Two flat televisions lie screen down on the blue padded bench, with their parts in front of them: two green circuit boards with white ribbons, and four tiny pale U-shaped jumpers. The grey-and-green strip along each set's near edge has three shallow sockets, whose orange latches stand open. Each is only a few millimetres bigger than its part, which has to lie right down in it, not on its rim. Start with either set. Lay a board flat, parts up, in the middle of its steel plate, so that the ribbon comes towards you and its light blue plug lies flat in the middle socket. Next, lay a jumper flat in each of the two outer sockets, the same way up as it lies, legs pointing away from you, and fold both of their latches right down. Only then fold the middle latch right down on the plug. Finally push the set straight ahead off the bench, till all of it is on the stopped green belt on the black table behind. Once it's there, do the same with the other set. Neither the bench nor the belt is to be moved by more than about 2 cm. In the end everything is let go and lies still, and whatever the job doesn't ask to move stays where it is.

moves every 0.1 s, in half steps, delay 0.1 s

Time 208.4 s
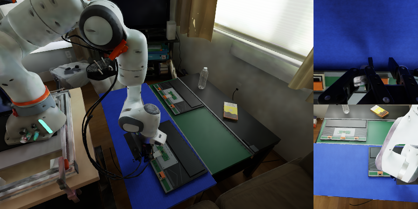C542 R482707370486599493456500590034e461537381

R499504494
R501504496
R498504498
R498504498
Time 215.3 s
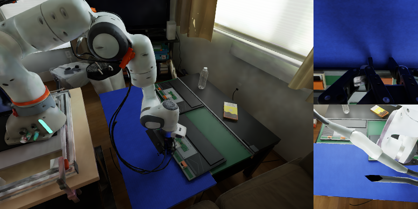C542 R514710385499600499454500589034e462547383

R558494533506502491500
R560494534506500491500
R564494534504500489500
R557496531504500489500
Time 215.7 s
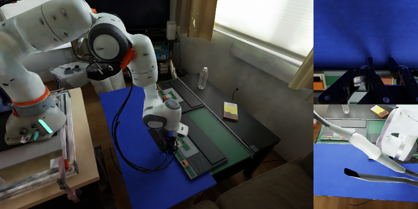C542 R516710386499600500455500589034e462547384

R557496531504502489500
R555496530504502491500
R559494531504502491500
R561494532504500491500
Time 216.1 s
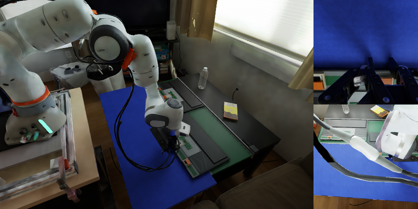C542 R519710388499600500455500589034e462549384

R558494527504500489500
R556494526504500489500
R556494526504500491500
R558494527504502491500
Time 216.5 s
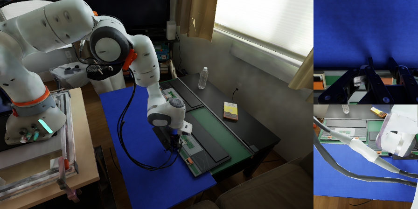C542 R522710390500600500455500589034e462550385

R561494530504502491500
R558494527504502489500
R558494525503500488500
R558494525503500488500
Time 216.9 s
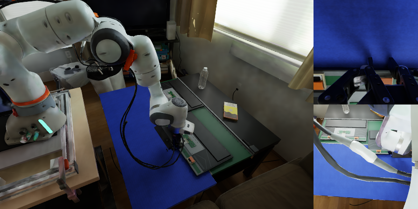C542 R525710392500600501456499590034e461551386

R560494525502502490500
R562494526504502491500
R557492522504502491500
R557492522503502488500
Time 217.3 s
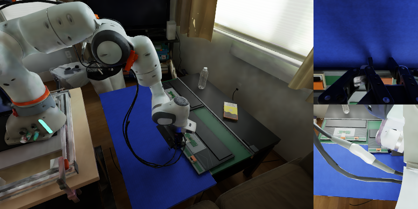C542 R528710393500600501456499590034e461553386

R557494522503502488500
R558494523502502490500
R560494523502502490500
R562494524504502491500
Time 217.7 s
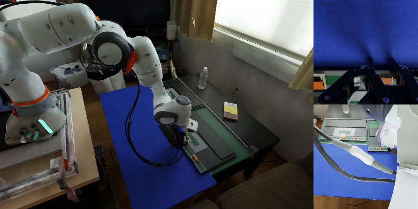C542 R531710395501600501457499590034e461554387

R564492524504502489500
R564494524503502488500
R564494524503502488500
R562494524503502488500
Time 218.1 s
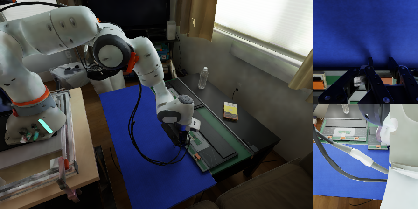C542 R534710397501600501457499590034e461556387

R563494522503502488500
R563494522504502489500
R563494522504502491500
R563494522502502490500
